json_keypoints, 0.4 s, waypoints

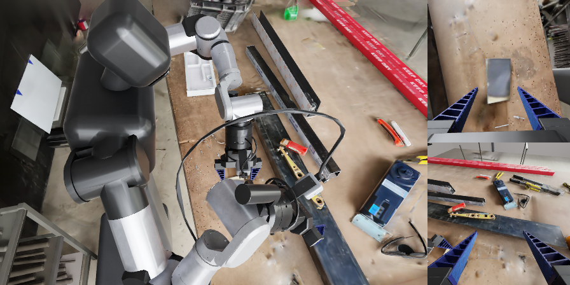R 444 -315 232, 79 22 -57, 28 -96 1, 103. L 319 -109 52, -5 -42 -91, -99 14 0, 94. Camera 151 -557 871, 11 61 -79, 98 -18 0
{"right": {"points": [349.1, -342.3, 300.3, 426.3, -256.3, 230.6, 461.2, -374.6, 232.5]}, "left": {"points": [325.5, -59.1, 161.1, 262.7, -101.6, 52.1, 375.3, -117.3, 52.7]}}

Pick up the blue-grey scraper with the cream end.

{"left": {"points": [324.6, -58.5, 122.8, 261.7, -101.0, 14.0, 373.7, -116.5, 14.1]}}
